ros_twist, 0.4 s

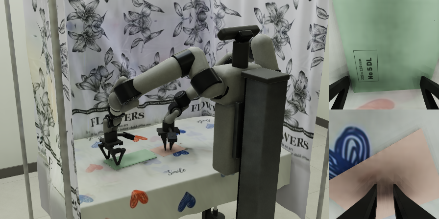R 400 34 14, 3 1 -100, 40 92 2, 21. L 414 319 21, -7 0 -100, -100 -2 7, 90. Camera -1131 1080 824, 79 -53 -32, -56 -83 0

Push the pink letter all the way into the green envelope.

right_twist: {linear: {x: -0.001, y: 0.001, z: 0.000}, angular: {x: 0.00, y: 0.00, z: 0.00}}
right_gripper: {position: 0.021}
left_twist: {linear: {x: -0.010, y: -0.003, z: -0.018}, angular: {x: 0.00, y: 0.00, z: 0.00}}
left_gripper: {position: 0.089}
